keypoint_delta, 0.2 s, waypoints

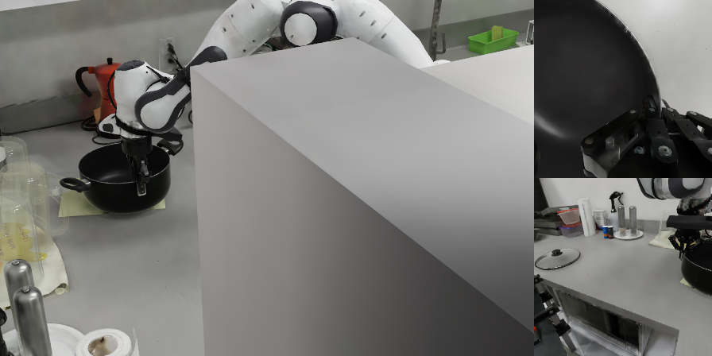R -325 947 1666, -1 100 0, 46 0 -89, 4. Camera 1025, 0 48 88, 100 0 0

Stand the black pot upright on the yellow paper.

R501503500504500494500499502
